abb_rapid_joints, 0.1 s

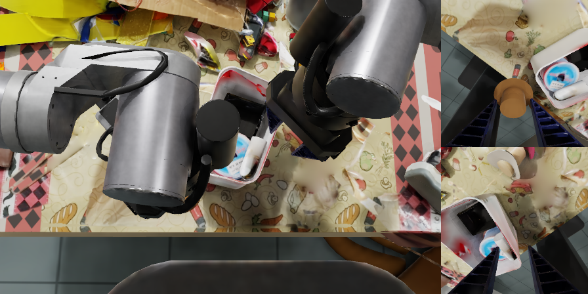R joints -86 -63 76 -111 -95 72 23, 324 -120 144, -2 11 -99, -72 -69 -6, 42. L joints -84 42 -65 -120 86 92 -49, 252 29 161, 0 0 -100, 67 -75 0, 50. Camera 148 1 858, 23 -4 -97, -1 -100 4
T_ROB_R: MoveAbsJ [-85.6,-63.4,75.8,-111.1,-95.3,72.3,23.0], vmax, fine, tool0;
T_ROB_R: g_MoveTo 41.9;
T_ROB_L: MoveAbsJ [-84.0,42.1,-65.4,-119.8,85.9,91.8,-48.9], vmax, fine, tool0;
T_ROB_L: g_MoveTo 49.7;

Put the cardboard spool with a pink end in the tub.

T_ROB_R: MoveAbsJ [-82.2,-69.6,75.0,-115.0,-93.4,66.3,26.8], vmax, fine, tool0;
T_ROB_R: g_MoveTo 42.4;
T_ROB_L: MoveAbsJ [-87.3,38.1,-64.8,-117.9,87.9,92.9,-53.9], vmax, fine, tool0;
T_ROB_L: g_MoveTo 6.9;
